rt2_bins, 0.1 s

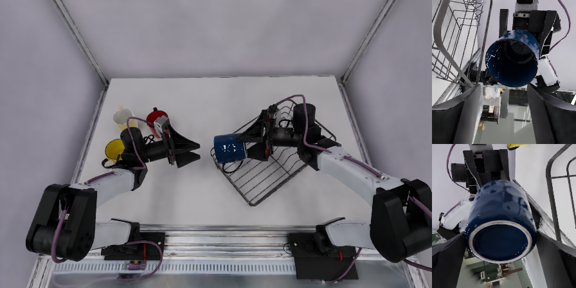R 250 -48 227, 20 95 -23, -3 -23 -97, 85. L 247 95 204, 33 -94 -8, 6 -6 100, 56. Camera -113 13 858, 50 3 -86, 1 -100 -3

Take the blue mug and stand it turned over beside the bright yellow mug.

0 128 129 128 133 130 126 124 128 126 128 127 128 128 88
